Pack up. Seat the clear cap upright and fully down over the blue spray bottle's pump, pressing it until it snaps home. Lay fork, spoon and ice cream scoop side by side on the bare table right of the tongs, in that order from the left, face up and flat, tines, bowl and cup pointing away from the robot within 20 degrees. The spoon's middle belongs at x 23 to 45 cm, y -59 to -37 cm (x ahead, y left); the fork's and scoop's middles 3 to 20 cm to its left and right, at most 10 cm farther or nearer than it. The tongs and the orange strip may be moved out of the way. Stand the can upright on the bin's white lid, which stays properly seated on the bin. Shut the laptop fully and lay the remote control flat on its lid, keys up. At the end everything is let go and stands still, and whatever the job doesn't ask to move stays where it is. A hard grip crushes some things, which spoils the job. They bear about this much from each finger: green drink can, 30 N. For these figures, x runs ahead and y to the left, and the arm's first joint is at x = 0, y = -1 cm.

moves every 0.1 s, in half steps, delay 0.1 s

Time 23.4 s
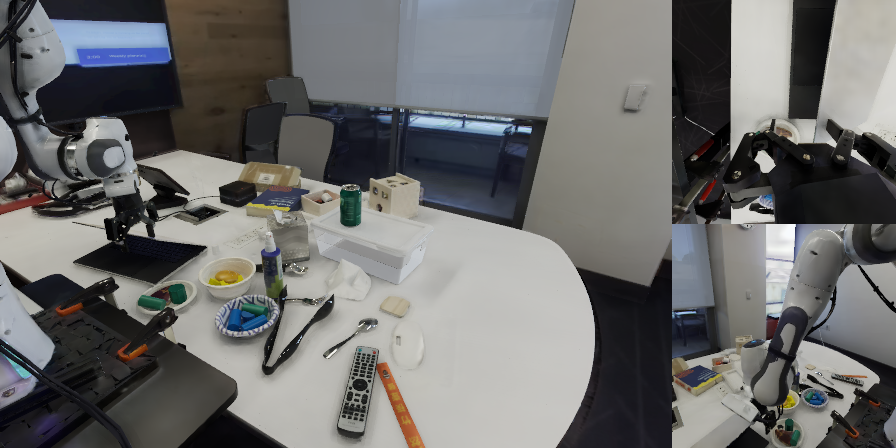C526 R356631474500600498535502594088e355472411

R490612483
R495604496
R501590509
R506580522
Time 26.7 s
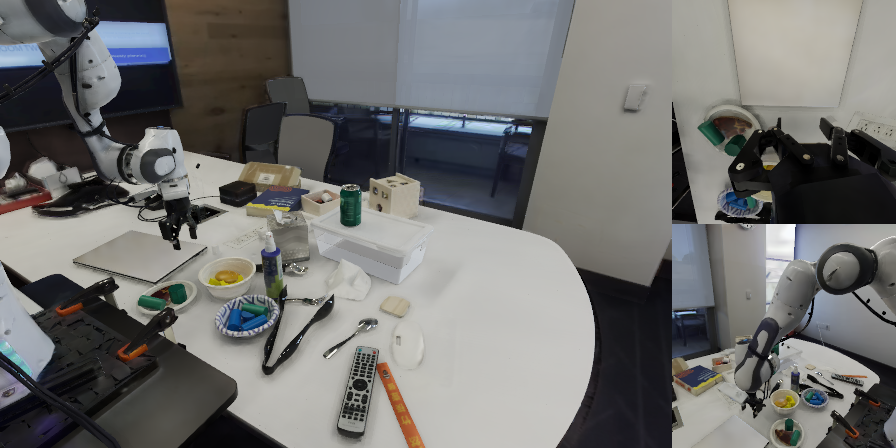C526 R381637499499600500534500594069e366486423

R578510601499492497500
R560512583499492497500
R537512555499492497500
R521512537499494497500
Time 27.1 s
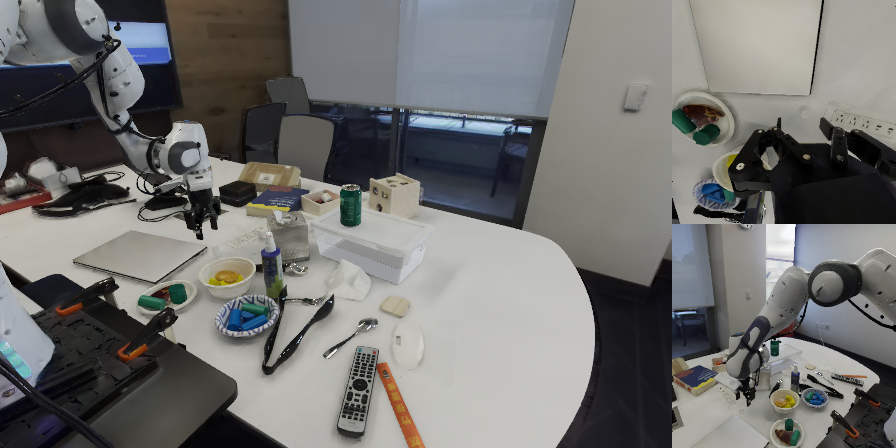C526 R392637512499600500533501594069e372493426

R512510523499494497500
R510506517499494497500
R509504515499494497500
R510502513499494497500
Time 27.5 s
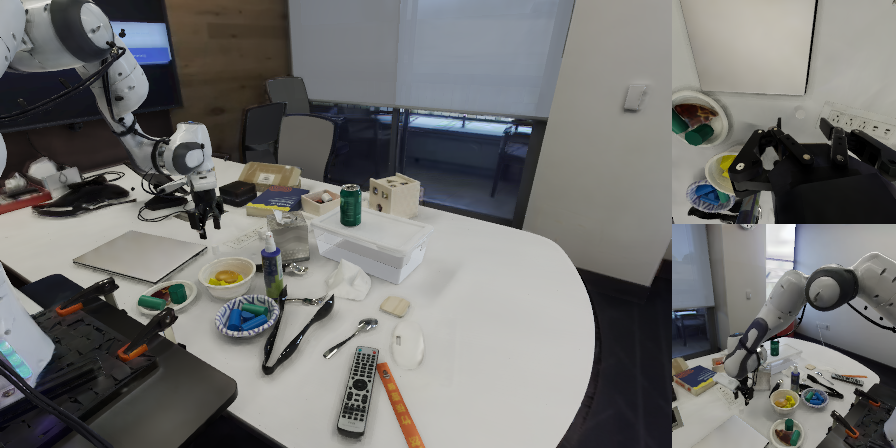C526 R393638514499600500532501595069e372496427

R509502510
R508502508
R505502504
hold
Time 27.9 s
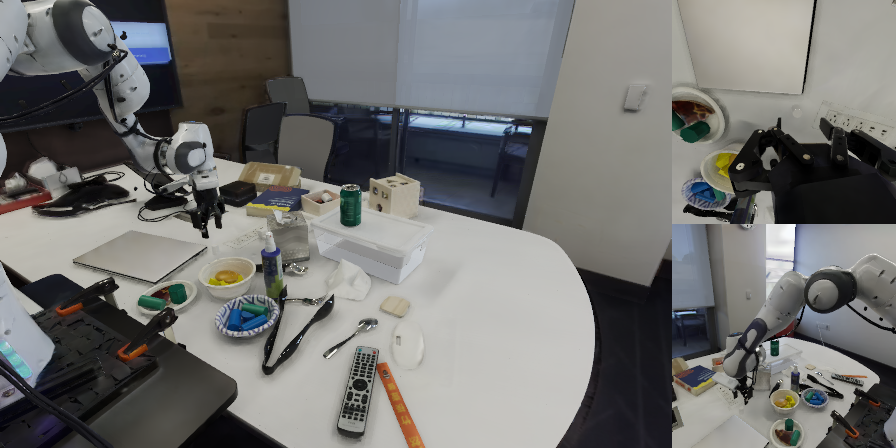C526 R394638515500600500530501595069e372497428

hold
hold
hold
hold
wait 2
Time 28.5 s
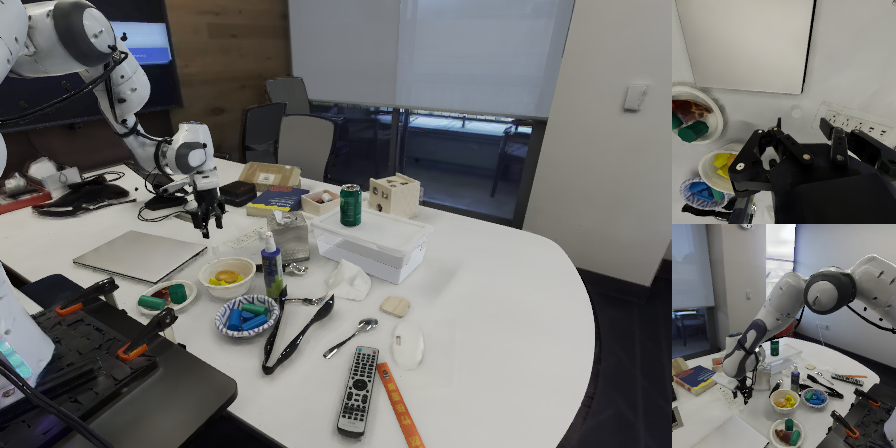C526 R394638516500600499530501595069e372498428

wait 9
R498520499
R497542503
R498556504
R497564507
R498562514
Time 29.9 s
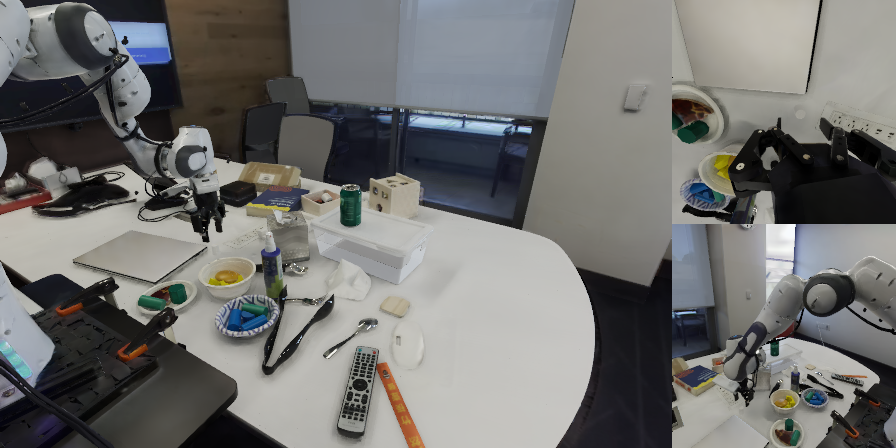C526 R394642514500600498530502596069e372500428

R498558521506502501500
R498548521506502501500
R496542520508502501500
R494528519508504501500
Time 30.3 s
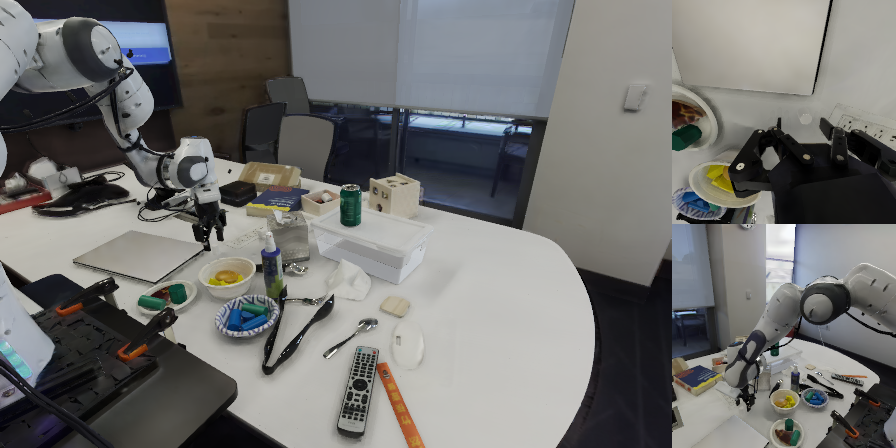C526 R395649513501600497529503596069e372505430

R493520521507504503500
R493512521506504502500
R492510523506504502500
R493510521506504502500
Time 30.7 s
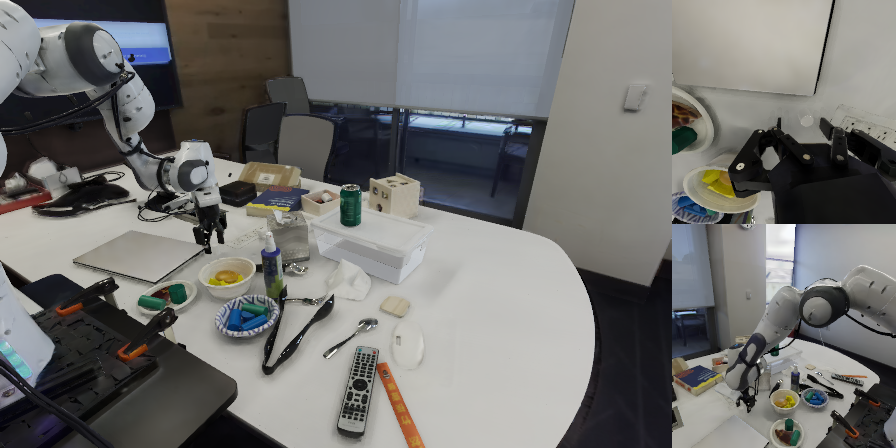C526 R395651513501600497529502596069e372506430

R492510518506504502500
R494510515506504502500
R495510511
R499506506
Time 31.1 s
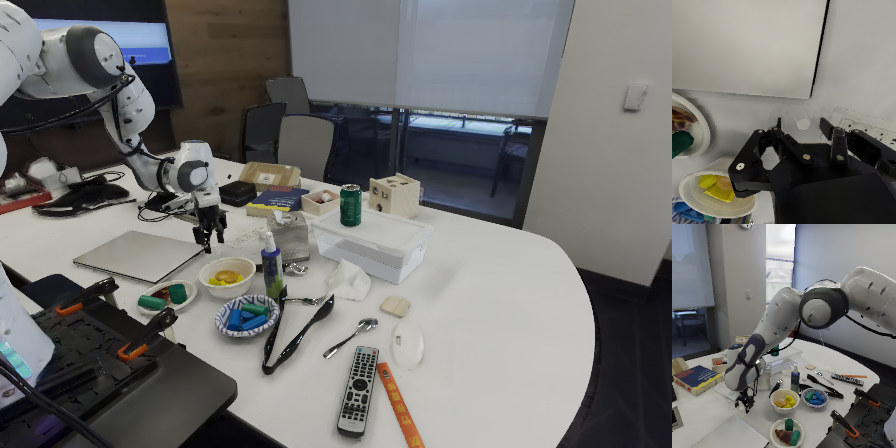C526 R394651515501600499530501595069e372508431

R501502503
hold
hold
hold
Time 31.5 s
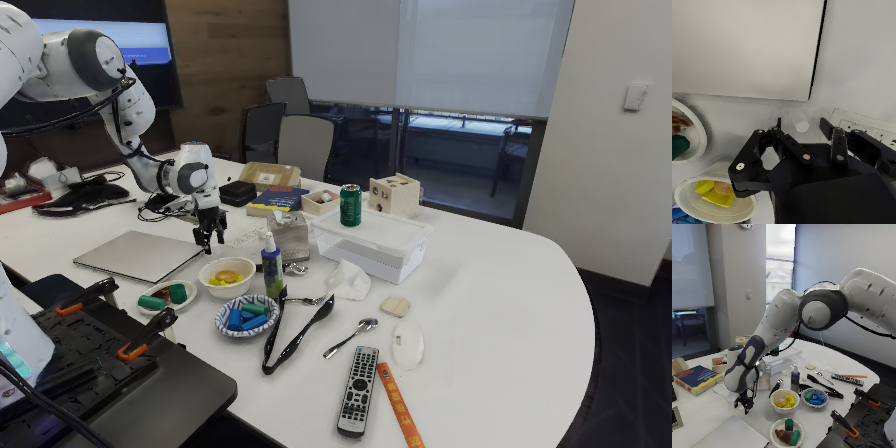C526 R394652515501600500531500595069e372509431

hold
hold
hold
R498496499
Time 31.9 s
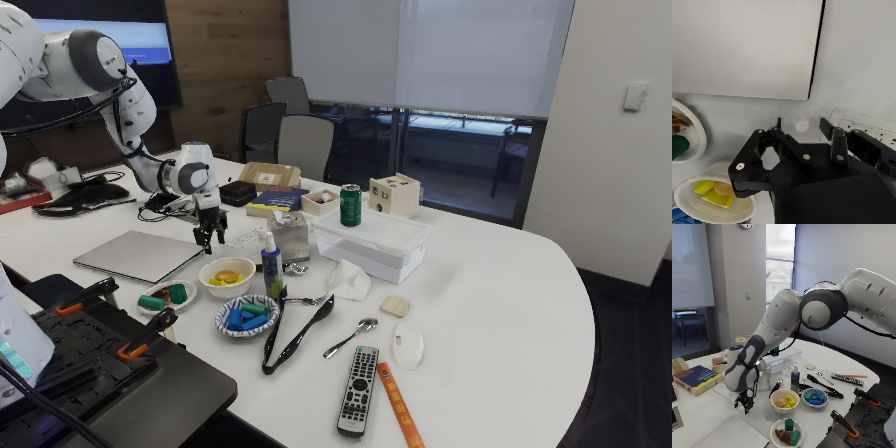C526 R394652516500600500531500595069e372509431

R498496499
hold
hold
R501496498
R501496498
R501496498
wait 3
R500500496
R500500496
R500500496497498501460
R500500496497498501460
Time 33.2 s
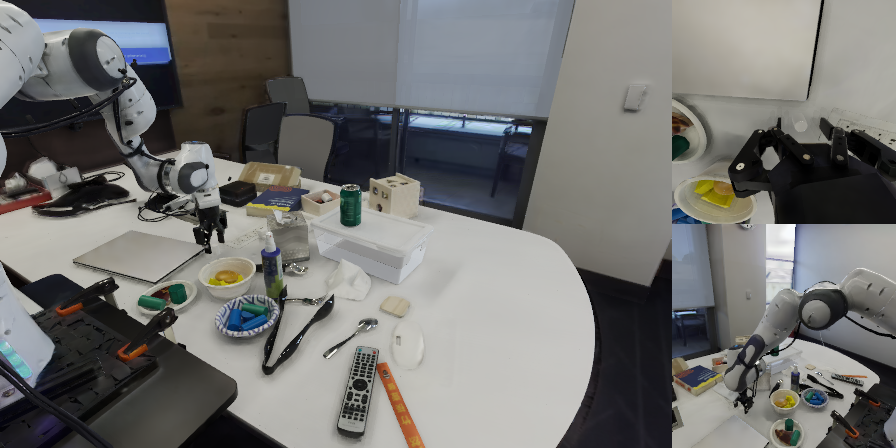C526 R394652516500600501531499595068e372508431

R500500496497498501460
R500500496497498501460
R502500496498498499460
R501500498500498500461
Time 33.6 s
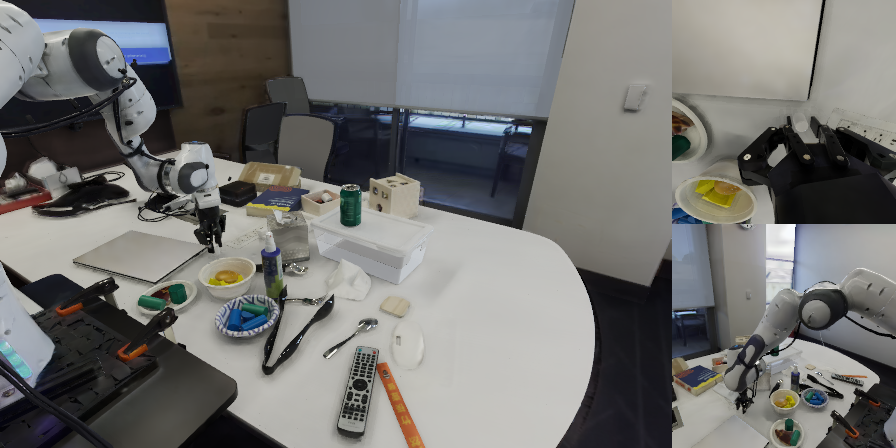C526 R394652515500600500531500595030e372508431

R501498498500498500471
R501500498500500500478
R501500498500500500478
R501500498500500500478
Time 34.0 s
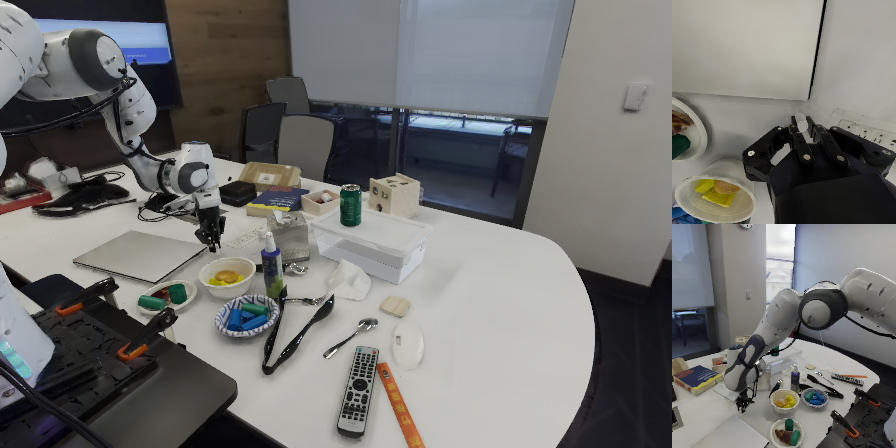C526 R394652515500600500530500595023e372508431

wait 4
R499468502
R499438502
R504388495
R510350487
R523328471
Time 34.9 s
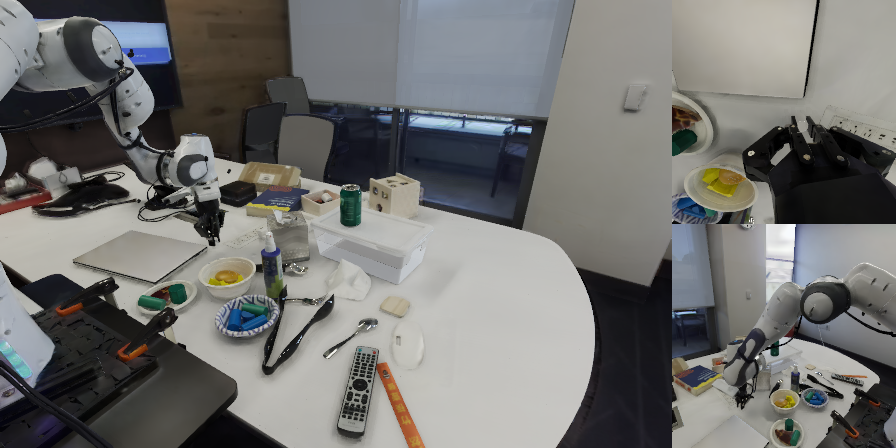C526 R394641517499600501530499595023e373500428

R532320457
R554338430
R569358410
R589394388
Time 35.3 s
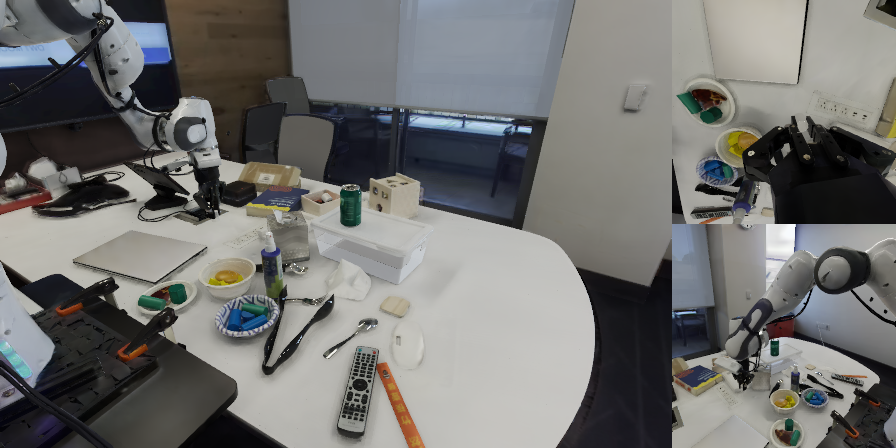C526 R401616511500600501530500595022e374482419

R603418377
R612442370
R618454372
R618460377
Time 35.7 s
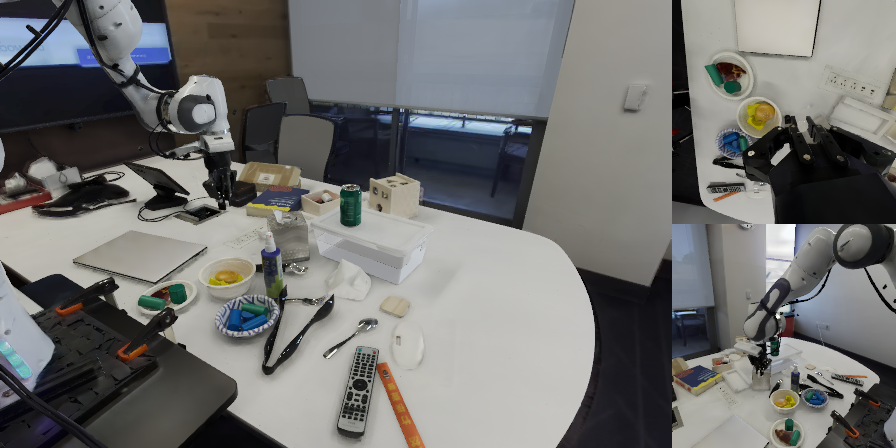C526 R416606495499600498530502595022e378470410

R620462384
R620462388
R621462391
R615462399504500495490
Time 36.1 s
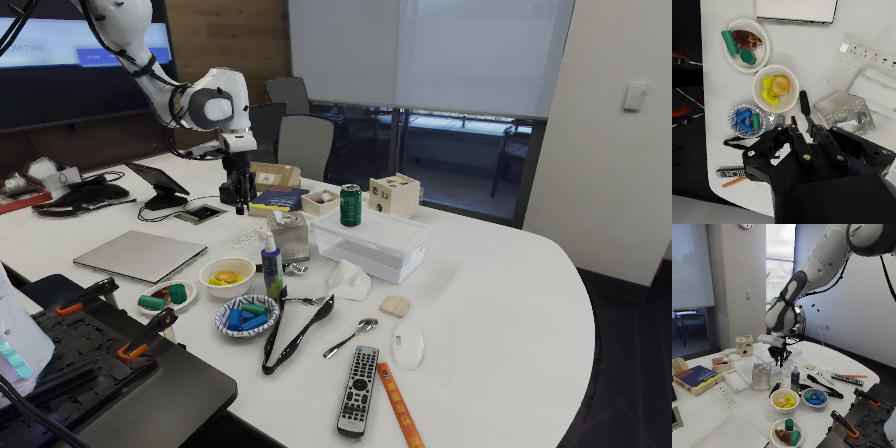C526 R434602475498600498530503595022e384463400

R609464408504500495490
R587470433504500495490
R567476455504500495490
R541484481504500495490
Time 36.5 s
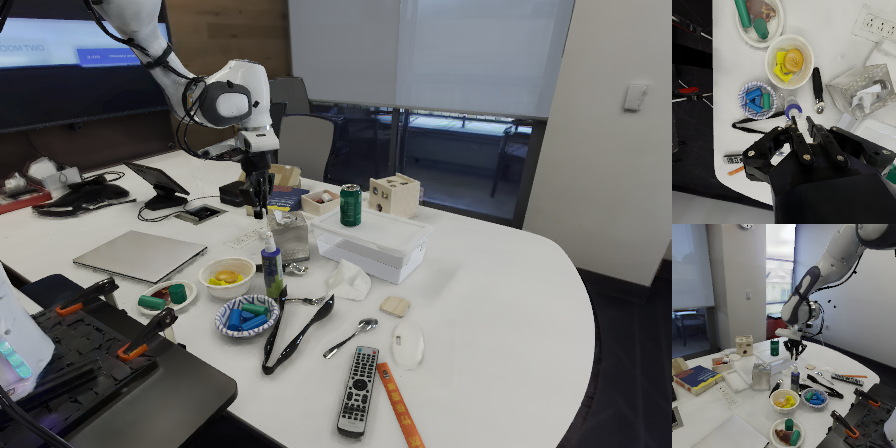C526 R449598460498600498530503595022e388459393

R524490499
R516492509
R516494513
R516494513504500495490
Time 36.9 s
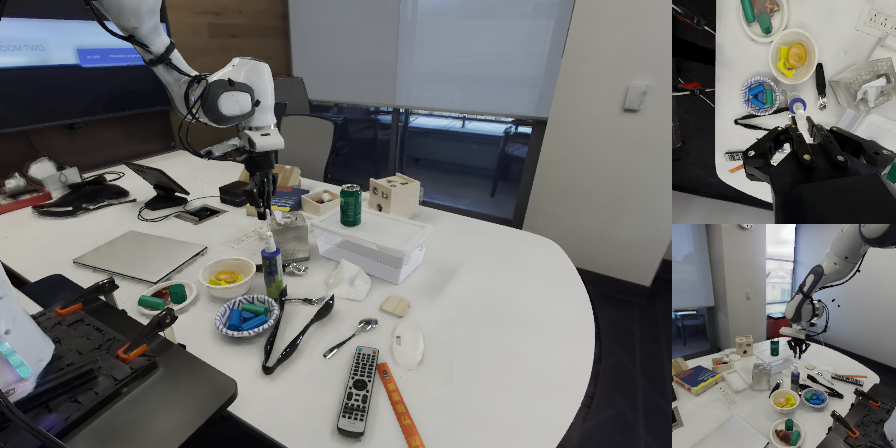C526 R451597457498600498530503596022e388458391

R516494513504502495490
R516494513
R513496510
R509496508
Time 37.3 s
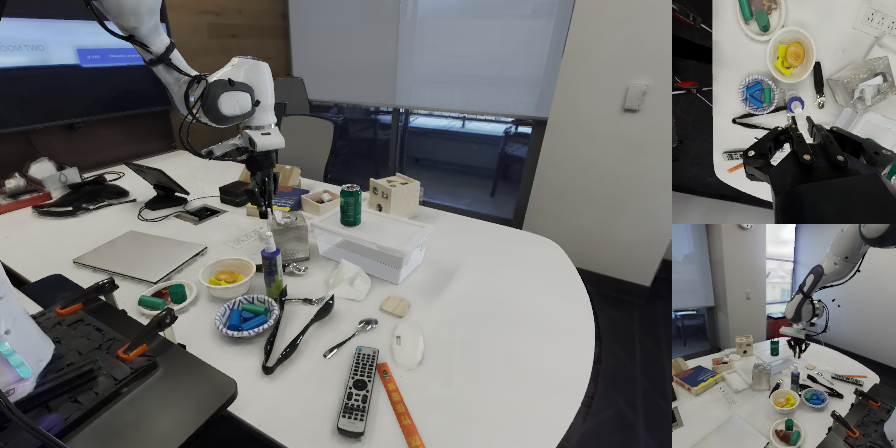C526 R452596458499600499530501596022e388458391

R506498507
R502500505
R500502504
R499504502
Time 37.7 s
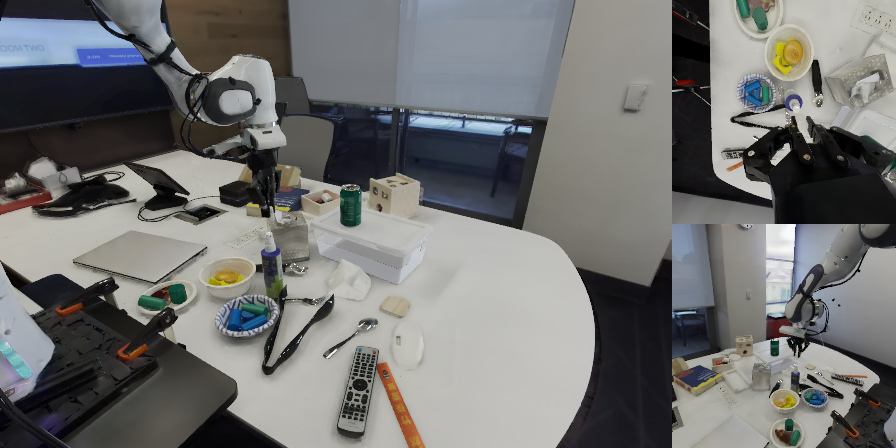C526 R453595459500600500530500595022e388458391

R499504502
R499504502
R499504502
R499504502
R500504500
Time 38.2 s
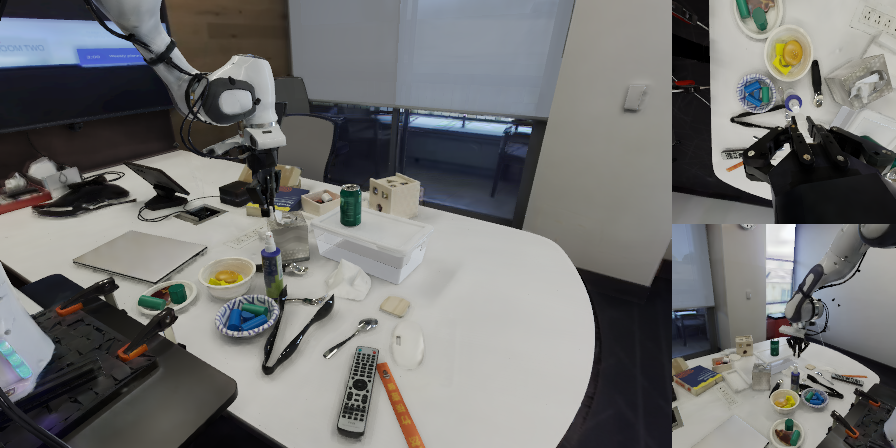C526 R453595459500600500530500595022e388458391

R500504500
hold
hold
hold
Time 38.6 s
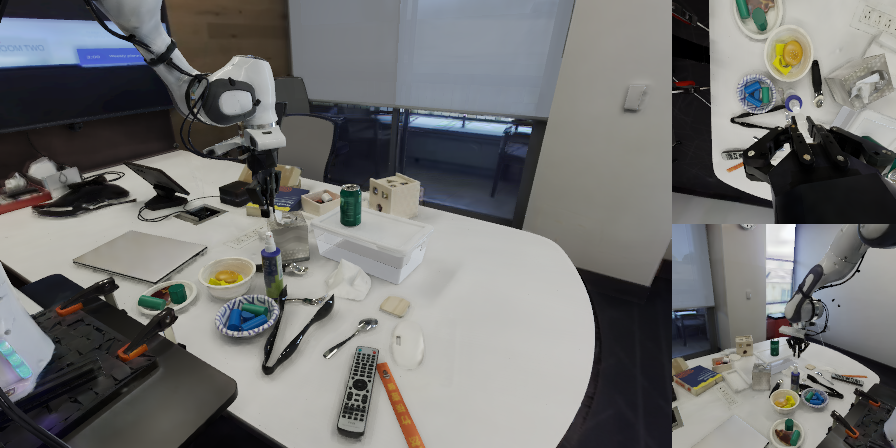C526 R453596459500600500530500595022e388458392

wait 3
R496514500
R492528499
R492534499
R493534501
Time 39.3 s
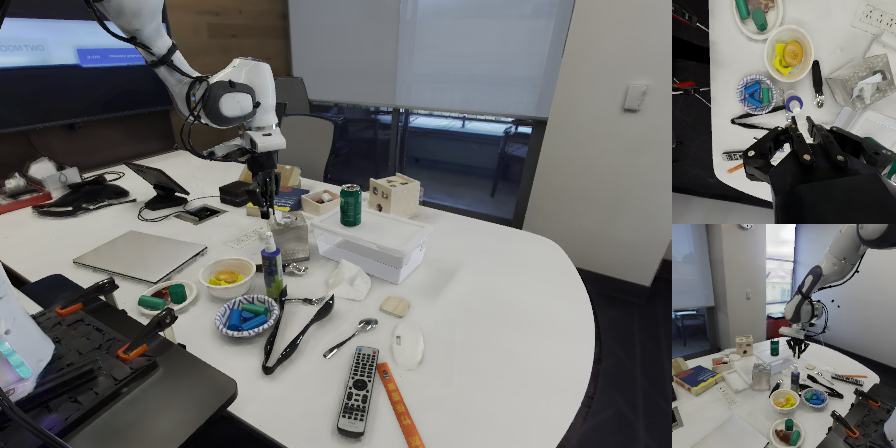C526 R452598459499600499531501595022e388458393

R495530502
R497524503
R498522506
R498520506
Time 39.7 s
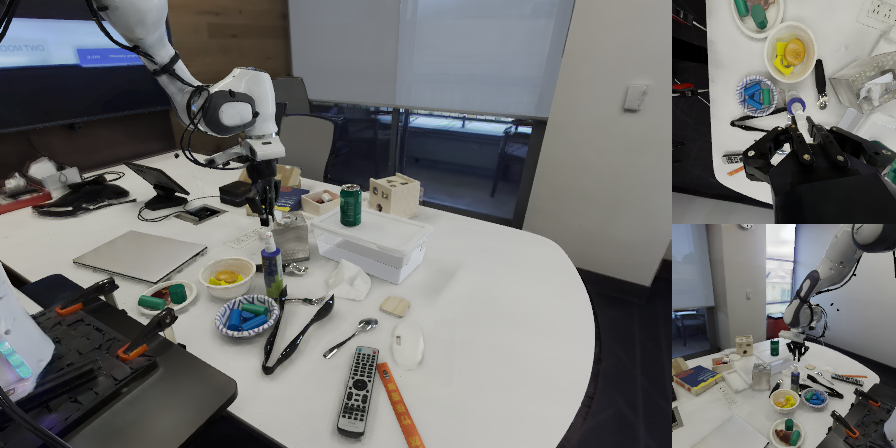C526 R452602458499600499532502595022e389460395

R498514506
R500508504
R500504504
R500502504
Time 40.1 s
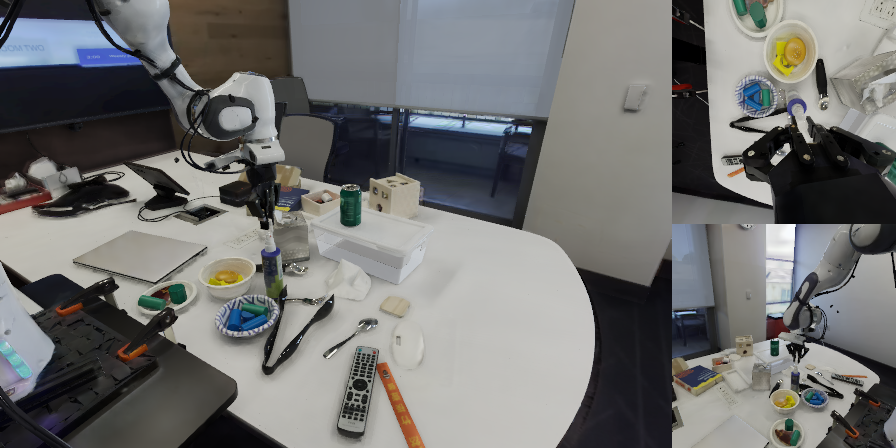C526 R451604458500600498532502595022e389461396

R500502504
R500502504
hold
hold
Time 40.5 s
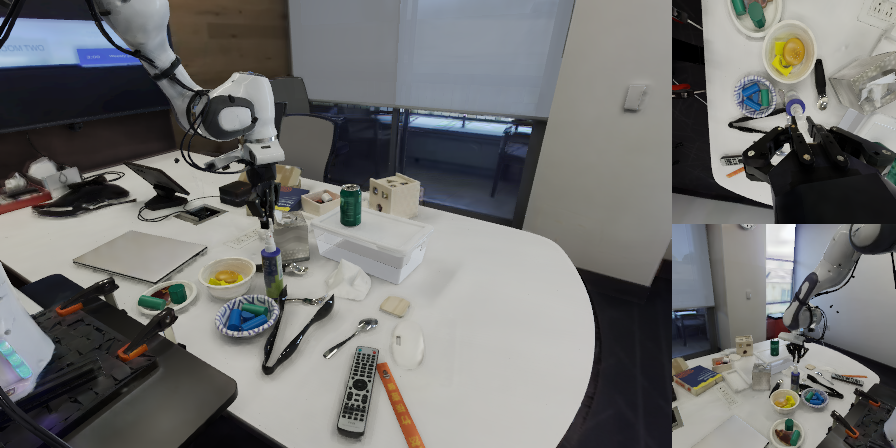C526 R451604459500600499532501595022e389461396

hold
hold
hold
hold
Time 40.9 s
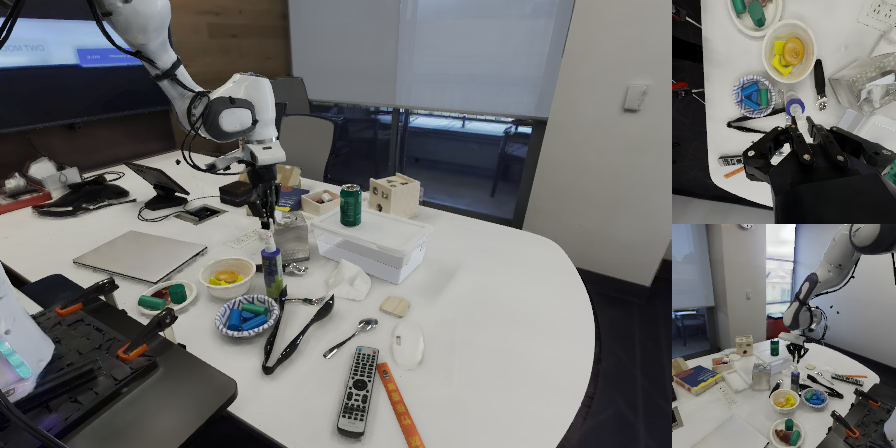C526 R452604459500600500530500595022e390461396

R496498498
R496498498
hold
hold
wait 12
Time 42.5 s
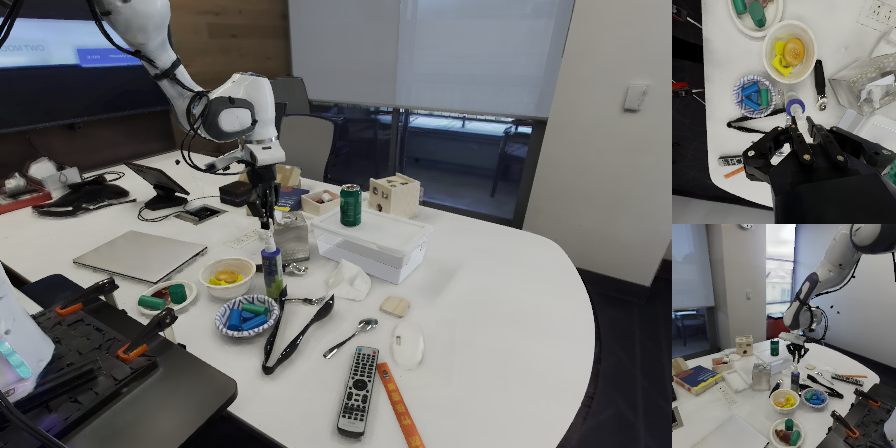C526 R452604459500600500530500595022e390461396

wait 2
R499502502
R499504502
R499506502
R499508502
R500510500
R501512503
R501514503
R503518503
R502522505
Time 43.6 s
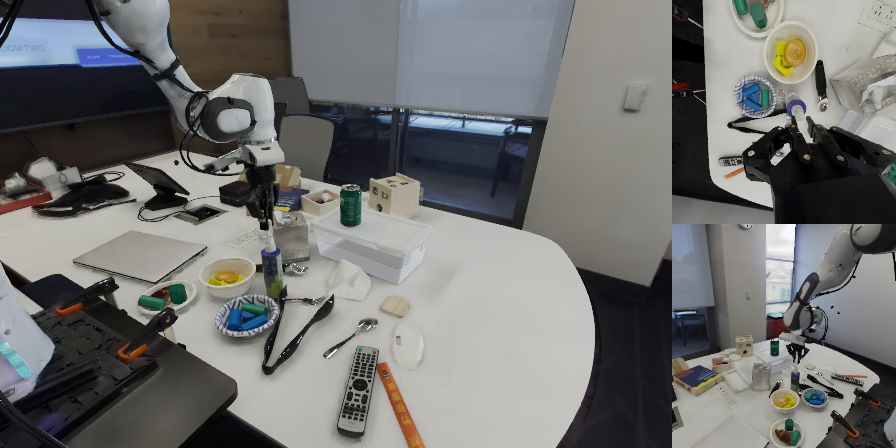C526 R451604458500600500530500595022e390461396

R502526505
R504530506
R506532507
R507534505
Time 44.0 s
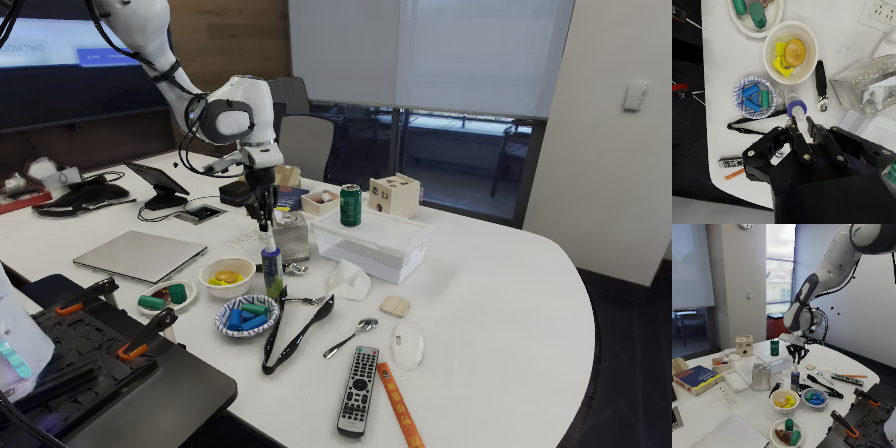C526 R451605458500600500531500595022e390461396

R506540502
R504540502
R504540500
R500500500500500500490
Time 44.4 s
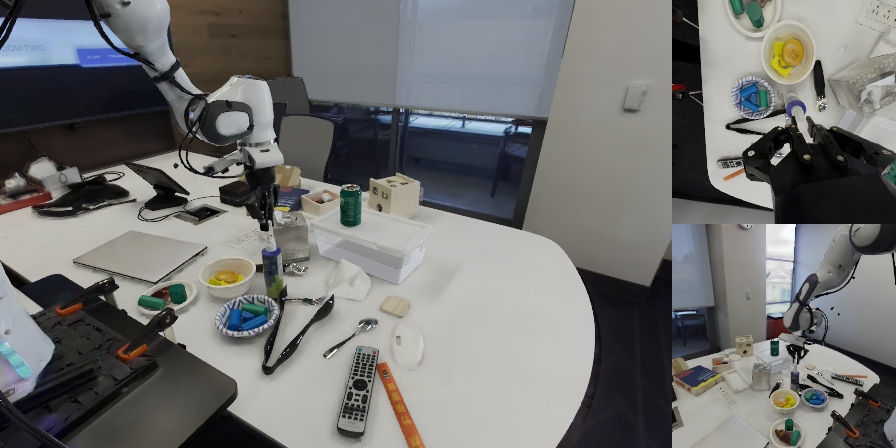C526 R451605459500600501531499595022e390461396

hold
hold
hold
hold
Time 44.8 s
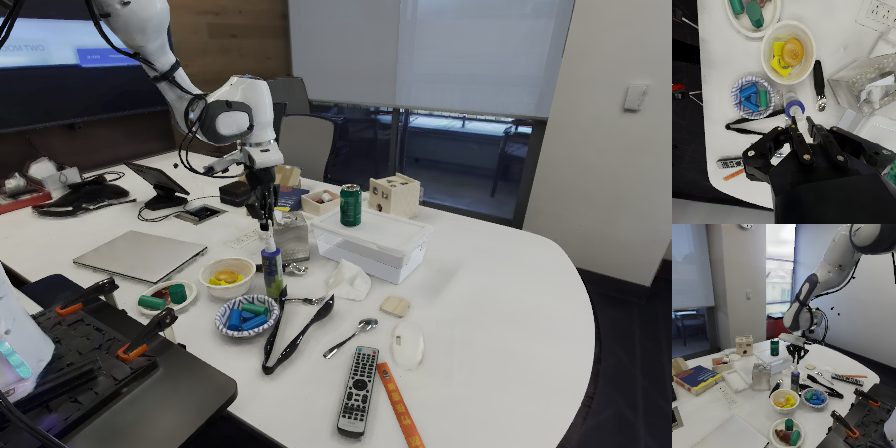C526 R451605459500600501531499595022e390461396

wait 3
R503498499497498501490
hold
R504498500
R504498500
R504498500
R504498500
R504498500
R504498500
R504498500
R505498498
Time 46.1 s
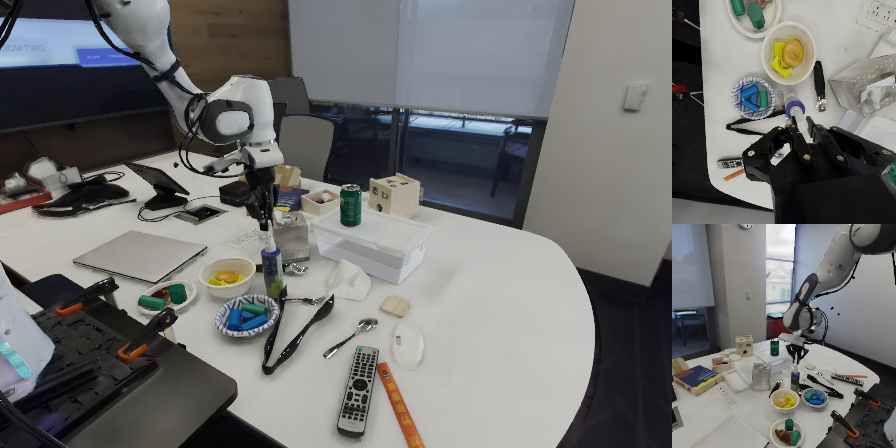C526 R451605459500600501531499595022e390461396

R505500498
R503502497
hold
hold
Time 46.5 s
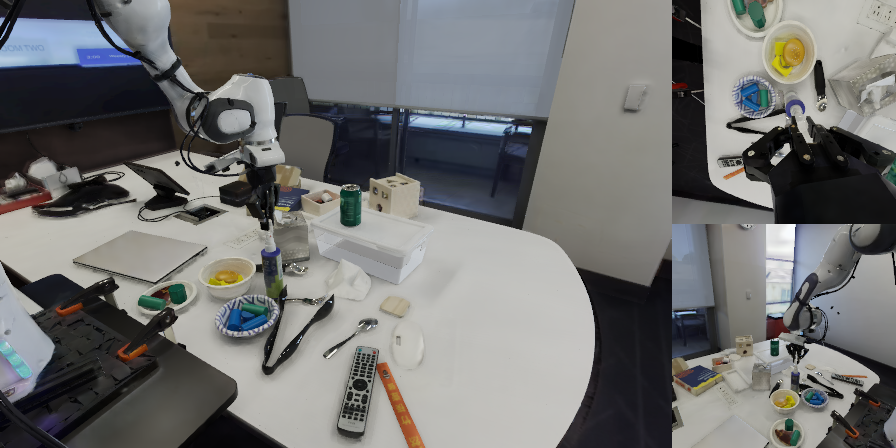C526 R451604459500600500530500595022e390461396

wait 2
R500504500
R500506500
R500508500
R502508501
R502508501
R502508501
R503508503
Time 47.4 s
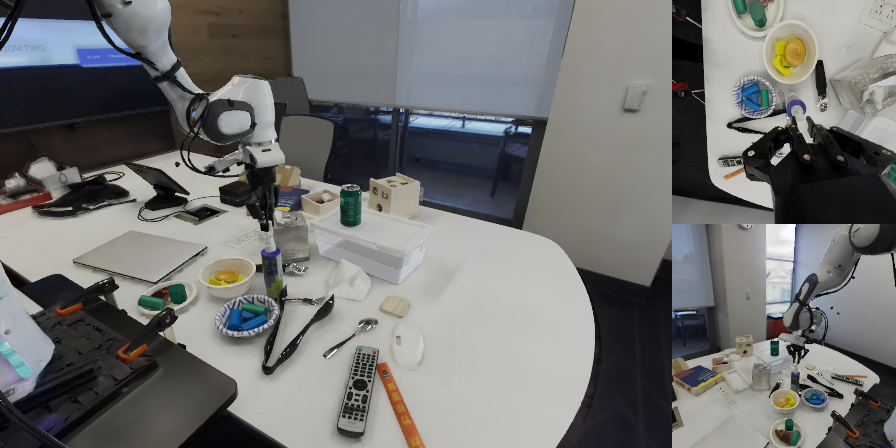C526 R451605458500600500530500595022e390462396

R503512503
R503514503
R502518505
R504518506
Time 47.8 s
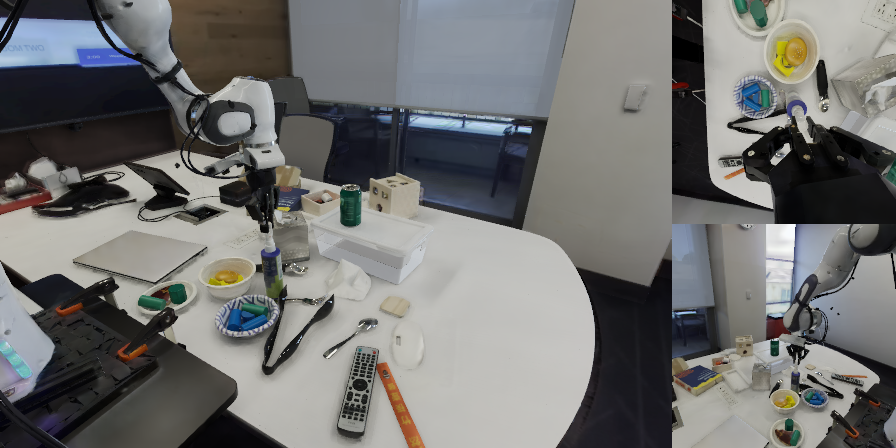C526 R451606458499600499530501595022e390462397

R505520509
R504520511
R504520511
R503522512
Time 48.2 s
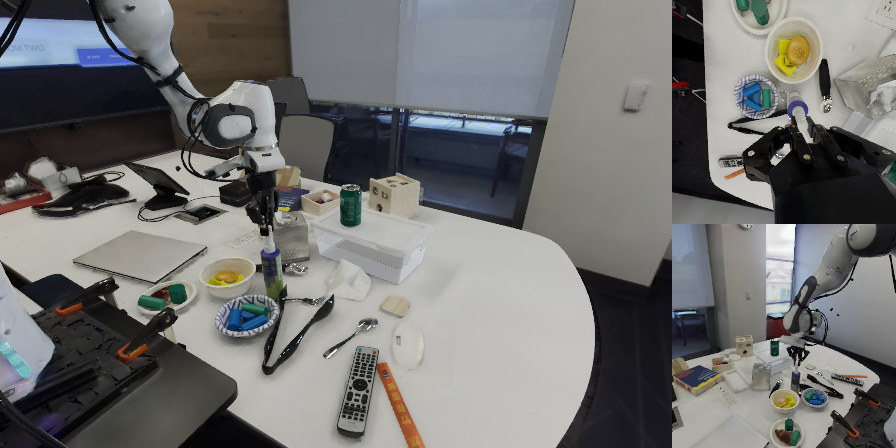C526 R451608457499600498530502595022e390463398

R503518514
R503512514
R503510514
R502510512
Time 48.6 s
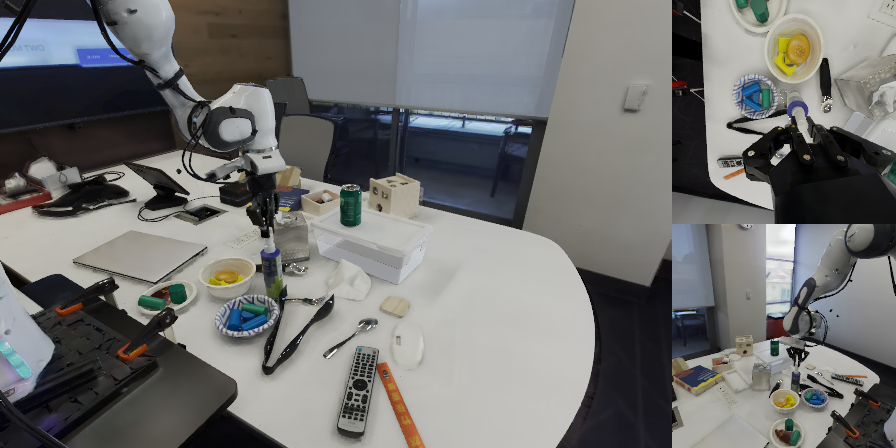C526 R451609457500600498529502596022e391463399

R502510512
R502510512
R501510509
R503508503
R502506501
